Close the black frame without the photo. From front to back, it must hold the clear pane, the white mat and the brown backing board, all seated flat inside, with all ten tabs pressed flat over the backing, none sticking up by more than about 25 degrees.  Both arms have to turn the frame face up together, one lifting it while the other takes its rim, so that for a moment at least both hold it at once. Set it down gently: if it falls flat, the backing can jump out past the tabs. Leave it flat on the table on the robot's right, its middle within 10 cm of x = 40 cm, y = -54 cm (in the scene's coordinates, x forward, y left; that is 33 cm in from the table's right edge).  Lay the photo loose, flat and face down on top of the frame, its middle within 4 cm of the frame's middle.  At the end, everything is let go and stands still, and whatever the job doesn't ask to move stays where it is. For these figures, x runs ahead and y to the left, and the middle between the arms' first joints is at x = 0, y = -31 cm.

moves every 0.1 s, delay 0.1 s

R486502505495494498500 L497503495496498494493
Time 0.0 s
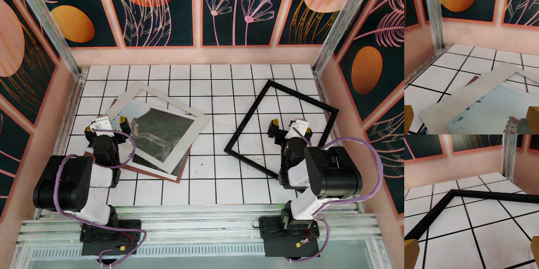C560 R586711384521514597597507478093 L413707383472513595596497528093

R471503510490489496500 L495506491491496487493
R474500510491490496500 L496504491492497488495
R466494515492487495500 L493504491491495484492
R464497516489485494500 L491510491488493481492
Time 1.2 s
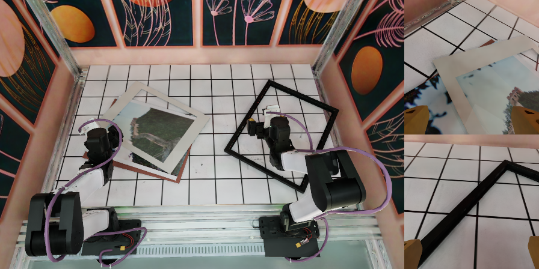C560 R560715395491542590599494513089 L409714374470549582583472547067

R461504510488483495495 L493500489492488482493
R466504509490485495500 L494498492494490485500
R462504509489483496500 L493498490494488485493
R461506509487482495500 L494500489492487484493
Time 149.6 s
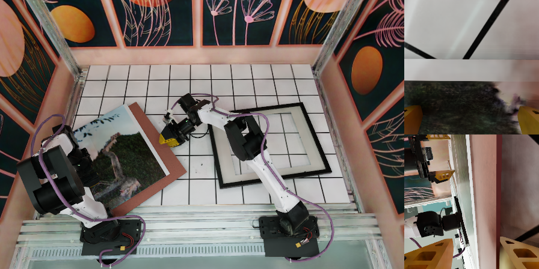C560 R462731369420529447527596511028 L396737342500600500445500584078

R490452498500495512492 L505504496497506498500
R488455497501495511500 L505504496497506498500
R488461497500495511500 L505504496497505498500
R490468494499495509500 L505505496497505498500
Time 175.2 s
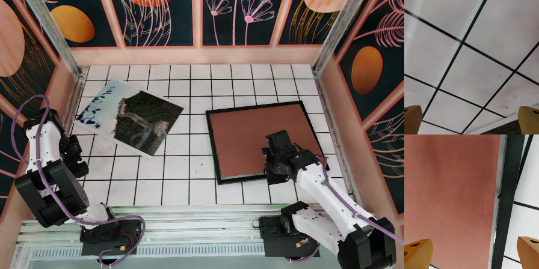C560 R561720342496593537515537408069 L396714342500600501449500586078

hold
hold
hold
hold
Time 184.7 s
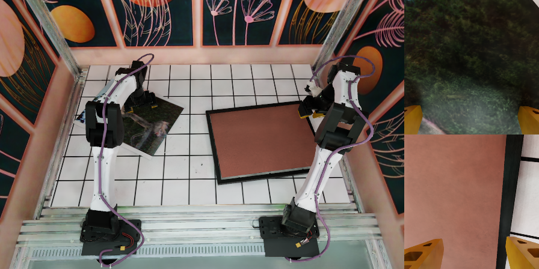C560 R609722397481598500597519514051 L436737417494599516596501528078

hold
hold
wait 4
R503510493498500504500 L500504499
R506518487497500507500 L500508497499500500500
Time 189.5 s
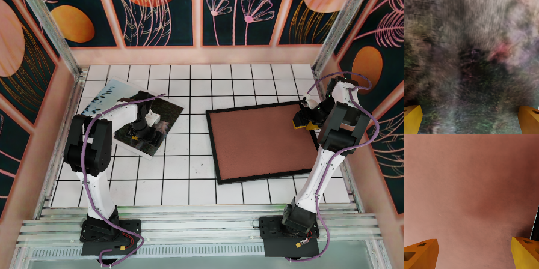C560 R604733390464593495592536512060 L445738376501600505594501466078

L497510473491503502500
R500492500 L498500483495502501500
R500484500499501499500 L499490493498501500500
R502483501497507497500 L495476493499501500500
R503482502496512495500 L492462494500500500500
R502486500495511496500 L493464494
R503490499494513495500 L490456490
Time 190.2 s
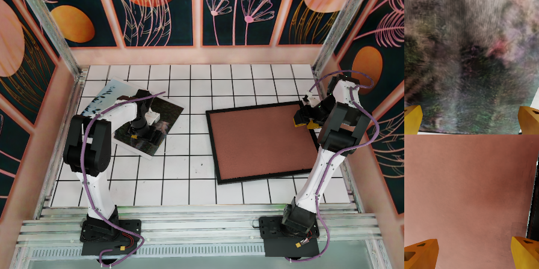C560 R605730391465594497594535504060 L445733377501600505594501466078

R504493500493515493500 L486454485
R504494499493514493500 L485456483
R505494500493516492500 L484453482
R507493502494517491500 L483452479
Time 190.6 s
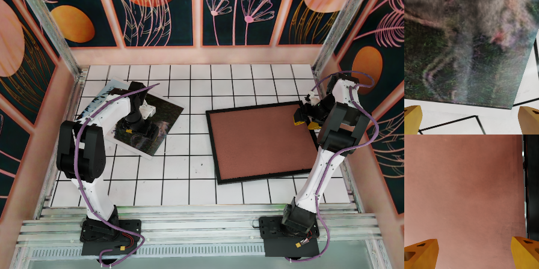C560 R605730391468595496594532488060 L442722376501600507594501467078

R508494502495516491500 L485456479
R509494503495518490500 L489468481
R509495505495520489500 L493481483497502500500
R510496506495523488500 L495490484497502500500
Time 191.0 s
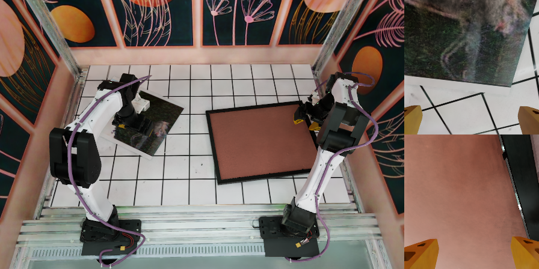C560 R606729390472596495592525470060 L439713374501600507594501466078

R511496507496525487500 L496491487
R512496507497526487500 L496491489
R512496507497526487500 L496491490
R512498505497526488500 L497492491
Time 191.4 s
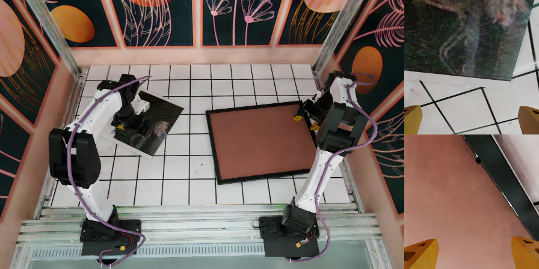C560 R607728392479598497584516448060 L439712373501600505594501465078

R511501504497527488500 L499495493
R511502504497527488500 L500499495
R512501504498527488500 L500503497
R512500506499527488500 L500504498
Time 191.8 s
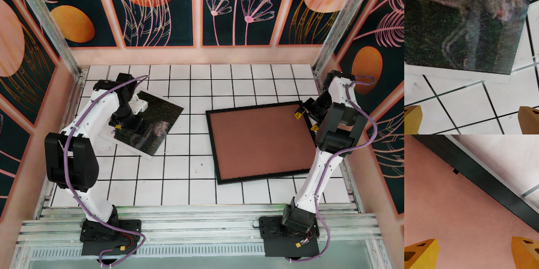C560 R608728393486599498569508428060 L438710371501600506594501465078

R513499505499528487500 L500504499
R513499505500528487500 L500503499
R513499505500528488500 L500503499
R513499505501528488500 L500503499
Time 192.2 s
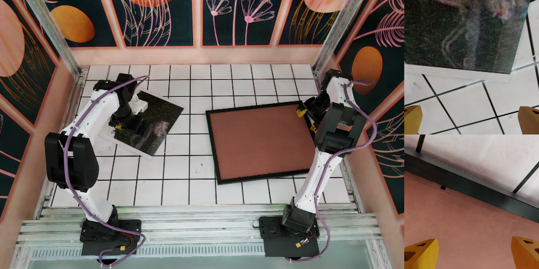C560 R609728393493600499548503412060 L438710371501600506594501465078

R513499506501528488500 L500502500
R513499505502528488500
R513499506503527488500
R514499505503528488500
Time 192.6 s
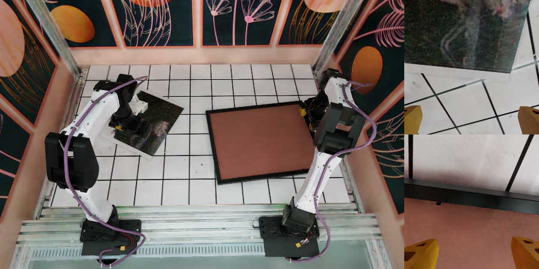C560 R610728394499600501524501403060 L438710371501600505594501465078

R514498506504528488500
R514498506504528488500
R514498506505528488500
R514498506505527488500
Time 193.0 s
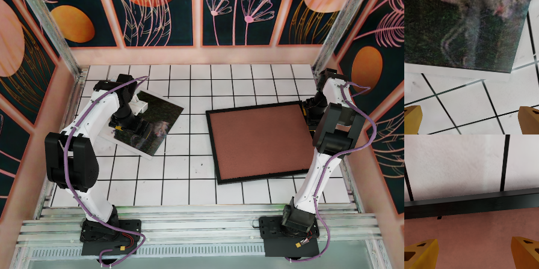C560 R611728395506600502498503400060 L438710371501600505594501465078

R514498506506527488500
R513502505505522489500
R513504505504517490500
R512504504503511492500
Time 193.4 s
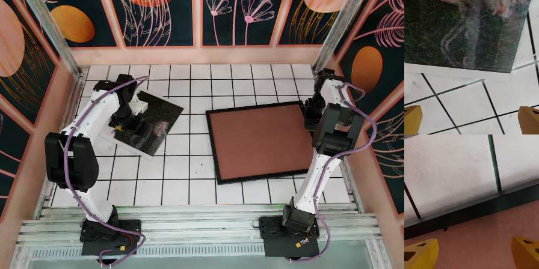C560 R612729396511599504476507403060 L438710371501600505594501465078

R511505504502506493500
R510507503501504493500
R509508502500502493500
R509509502500501493500
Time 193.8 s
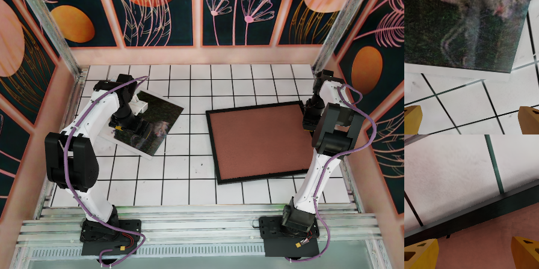C560 R613731397513599505472509404060 L438710371501600505594501465078

R509507501499501494500
R508505501499501494500
R508504502499501494500
R508504501499500494500
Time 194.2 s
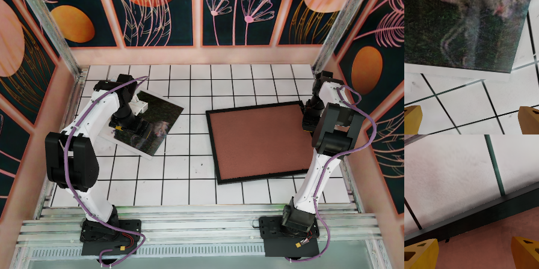C560 R613732397513599506471509405060 L438710371501600505594501465078

R508504501499500494500
R508504501499500494500
R507504500498500495500
R504504499498500497500
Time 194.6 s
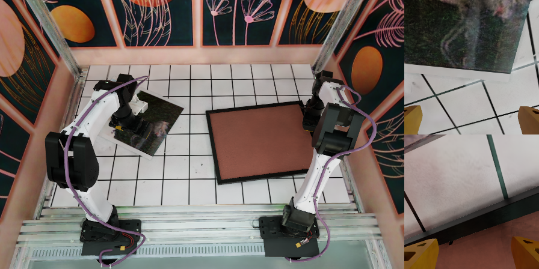C560 R614732397516598506472511405060 L438710371501600505594501465078

R502504499
R501504499
R500504500
R500505500
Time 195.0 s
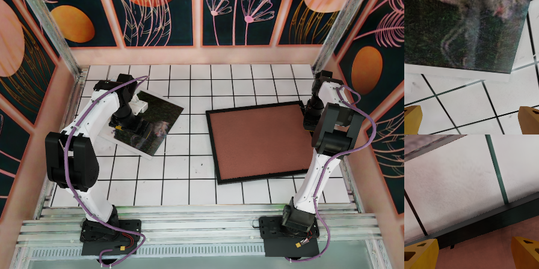C560 R615732397518598506472511405060 L438710371501600505594501465078

R499504500
R499504500
R499504500
R500502500
R500500501
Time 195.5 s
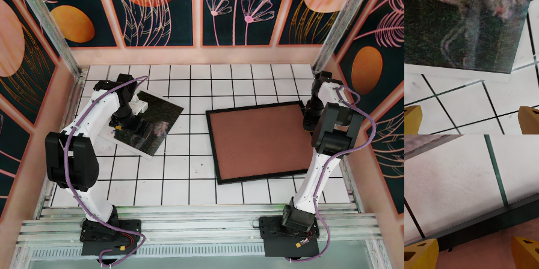C560 R615733397518598504472510405060 L438710371501600505594501465078

hold
hold
hold
hold
hold
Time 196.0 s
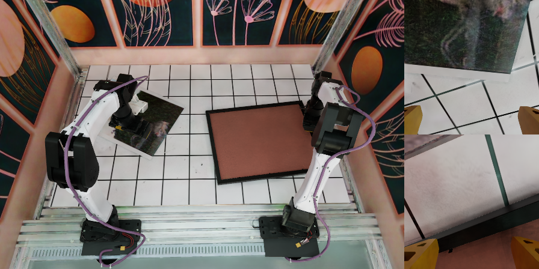C560 R615733397518598505472510405060 L438710371501600505594501465078

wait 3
R498505499
R498508499498500501500
R497511499
R497512498497499501500
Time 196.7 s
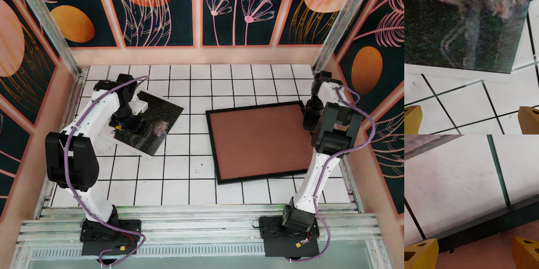C560 R615734397518598504472509405060 L438710371501600505594501465078

R496510497
R496509497497499501500
R496509497497500501500
R496509497
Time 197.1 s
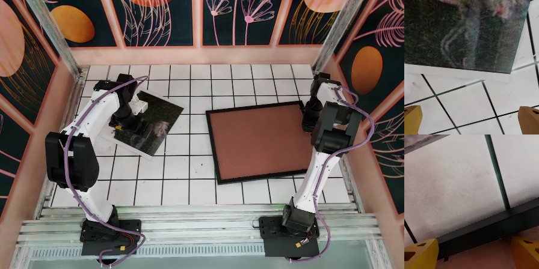C560 R615735397518598503472508404060 L438710371501600505594501465078

R496508496
R496508495497500501500
R496508495497500501500
R496508495497500501500
R496508495497500501500
R496508495497500502500
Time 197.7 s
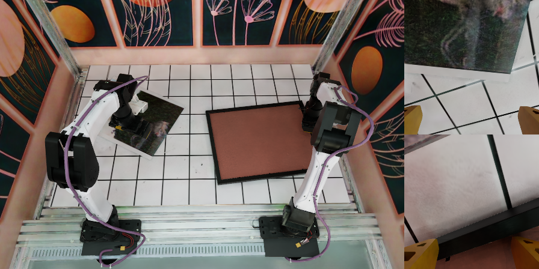C560 R615735397518598502472508404060 L438710371501600505594501465078

R497508495498500502500
R496508495498499502500
R497502496499499501500
R497497496500499501500
R497491497502500500500
R497486497503500500500
R497486497
R497486497
R497487497
R497486497
R497486497
R497487497
R498487498
R500487501503500500500
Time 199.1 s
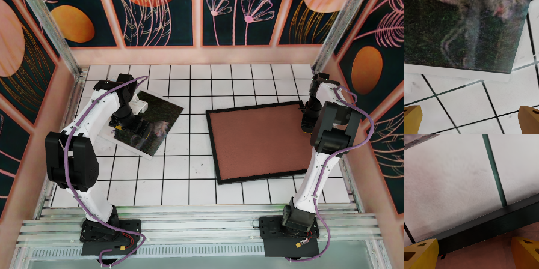C560 R614735396517598502472507404060 L438710371501600505594501465078

R502488503503500499500
R502491502
R502495501
R502498501
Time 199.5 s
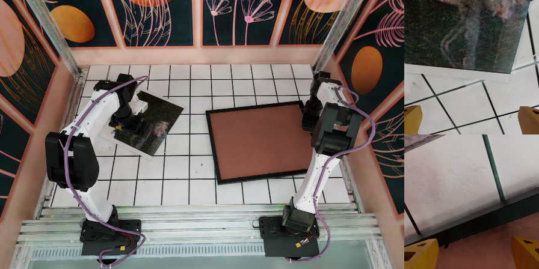C560 R614732396518598505472510404060 L438710371501600505594501465078

hold
hold
hold
hold
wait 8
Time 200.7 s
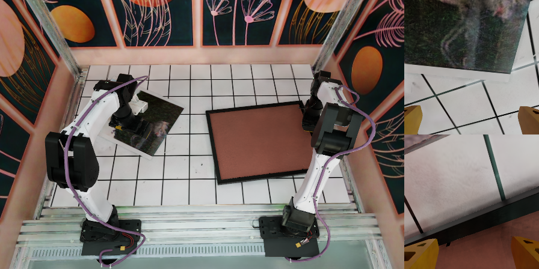C560 R614732397518598505472510404060 L438710371501600505594501465079

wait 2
R500506500
R500509500498500500500
R500512500
R501513500
R500516498496500501500
R500519497495500502500
R499521496495500502500
R498523494494500502500
R497521494494500502500
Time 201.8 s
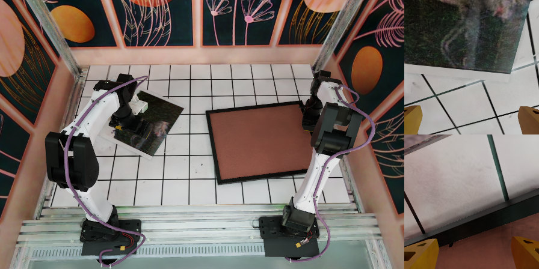C560 R614732397518598505472510404060 L438710371501600505594501465079

R497519494495500502500
R498518494495500502500
R498517494495500502500
R498517495495500502500
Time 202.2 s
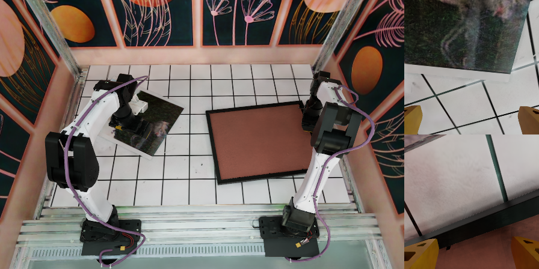C560 R614733397518598504472509404060 L438710371501600505594501465079

R498517495496500502500
R498514495496500501500
R498508497
R498508497
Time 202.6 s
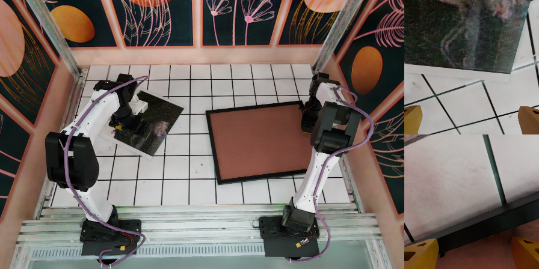C560 R614735396517599502472506404060 L438710371501600505594501465079

R499508497
R499508497
R499507497
R499507497
R498509495497494501500
R497510494496487502500
R496512492495482502500
R494513490495478503500
R492515488495476504500
R490517486494475504500
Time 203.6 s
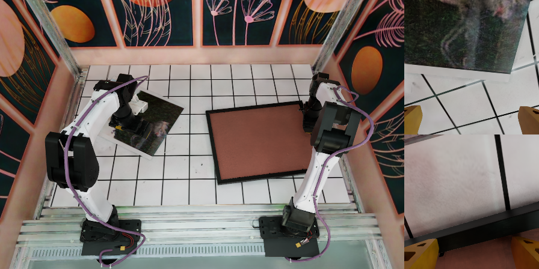C560 R614735396518598503487505401060 L438710371501600505594501465079

R489518485493474504500
R489519484492473504500
R490521483490477504500
R491522482490484504500
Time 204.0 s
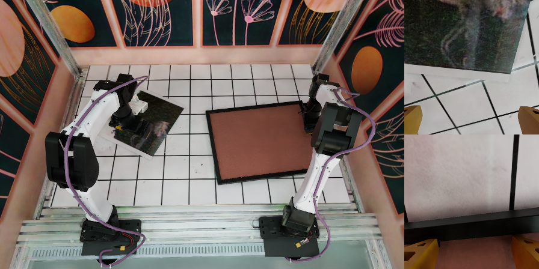C560 R613735396516599505506504400060 L438710371501600505594501465079

R491527478487489504500
R491531474484492504500
R490535469480494505500
R489539465477495505500
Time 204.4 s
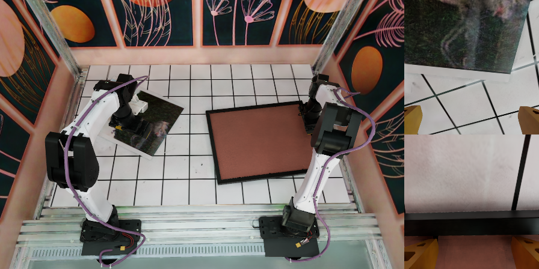C560 R612736396515599504513502401060 L438710371501600505594501465079

R489540465478494505500
R490540464479493505500
R491539465480493504500
R491536466482493504500
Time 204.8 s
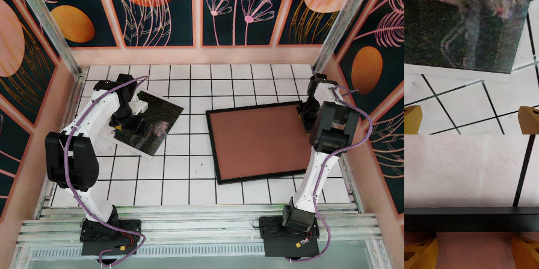C560 R611736395514599501517498401060 L438710371501600505594501465079

R491537466481492504500
R491537466481492504500
R491537466481493504500
R491537465481494504500
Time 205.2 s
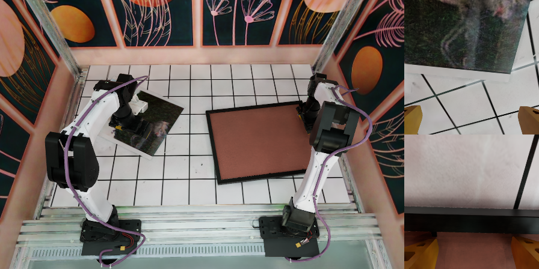C560 R611736396515599500521497402060 L438710371501600505594501465079

R495519476488497502500
R498501488495500500500
R502483499501502497500
R505465509508503495500
R503460503505506496500
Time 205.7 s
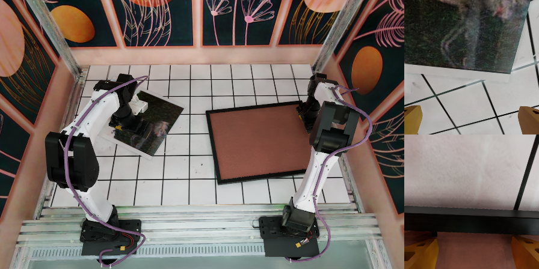C560 R611736395515599499521496402060 L438710371501600505594501465079

R501455498503509497500
R504459483505514498500
R507467468507518498500
R507472469507516498500
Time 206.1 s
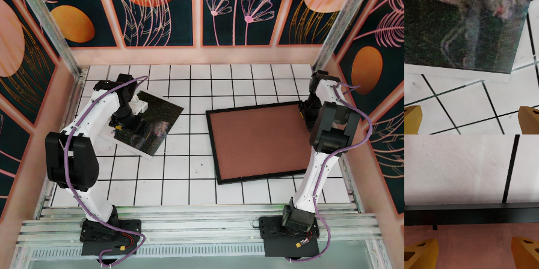C560 R611732390514599495512494401060 L438710371501600505594501465079

R513473472511518497500
R517477476515519495500
R515481475514518496500
R516481478516518495500
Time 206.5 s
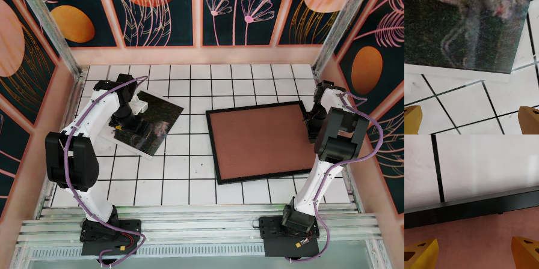C560 R613732376514599492495493400060 L438710371501600505594501465079

R517480486517517494500
R515482487516515495500
R513481493515513495500
R512484498514510495500
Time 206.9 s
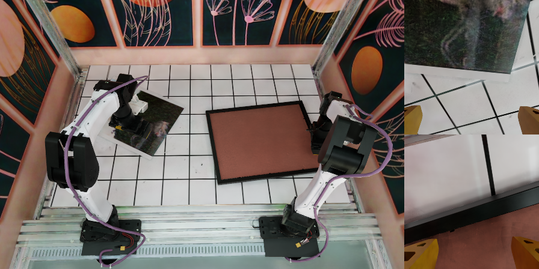C560 R616732368515599495481498402060 L438710371501600505594501465079

R509487500513508496500
R509488500513507496500
R509487502512506496500
R508486506512505496500
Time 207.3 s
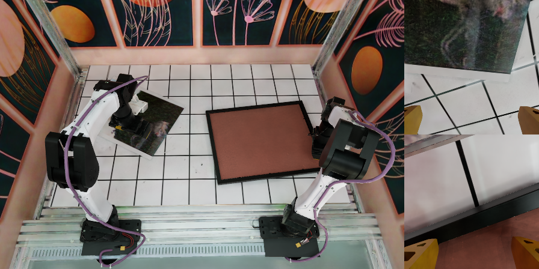C560 R616734364515599496475500403060 L438710371501600505594501465079

R507487510512503496500
R505489510511503496500
R505490509510502496500
R505490509510502497500
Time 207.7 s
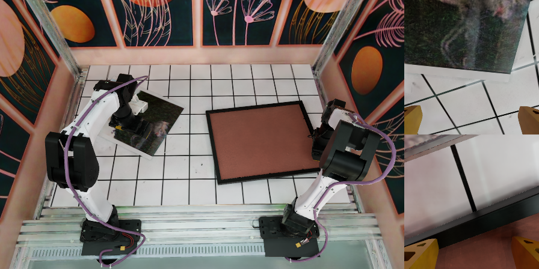C560 R617735365516599498474503404060 L438710371501600505594501465079

R505490509509502497500
R504490508509502497500
R504490508508502497500
R504489507508502497500
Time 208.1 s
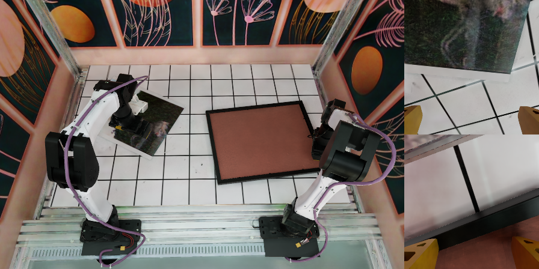C560 R617735365517599500474504404060 L438710371501600505594501465079

R504489507508502498500
R503489506507501498500
R503489506506501498500
R502491505504500499500
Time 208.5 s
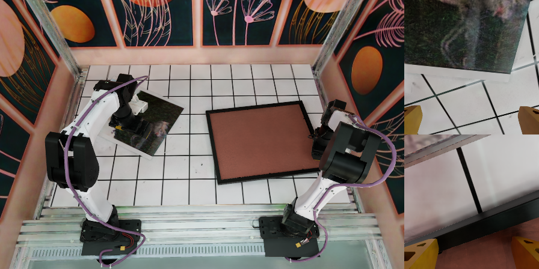C560 R618734366519598504472509404060 L438710371501600505594501465079

R501495503
hold
hold
hold
